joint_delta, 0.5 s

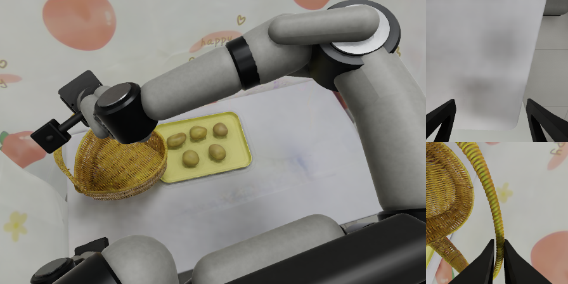R joints -101 8 -77 -106 30 56 -19, 417 208 363, 62 35 -71, 62 34 71, 9. L joints -53 105 -100 -136 -16 23 -35, 152 314 68, 0 0 -100, -100 0 0, 70. Camera 23 76 822, 44 -16 -88, -33 -94 0

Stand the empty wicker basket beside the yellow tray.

R595305465747373410460491
